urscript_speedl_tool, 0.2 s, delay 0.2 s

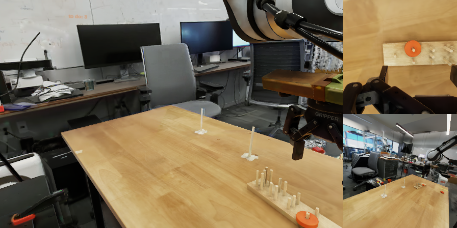R 246 234 350, -6 100 -2, -40 0 92, 84. Camera 357, -2 31 95, 100 7 0

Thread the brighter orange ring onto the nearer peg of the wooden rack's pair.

speedl(in_tool([0.000, 0.000, 0.000, 0.00, 0.00, 0.00]), a=5)
rq_move(1)
